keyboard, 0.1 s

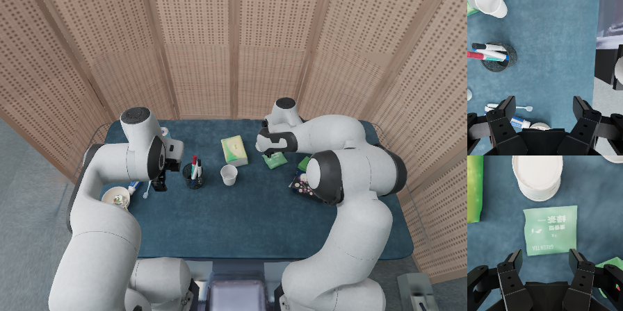R 184 1057 679, 2 100 0, 93 -2 37, 60. L -236 835 437, 1 100 0, -5 0 -100, 72. Camera 1145, -1 85 53, 100 1 0

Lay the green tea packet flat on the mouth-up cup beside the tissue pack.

R> f5
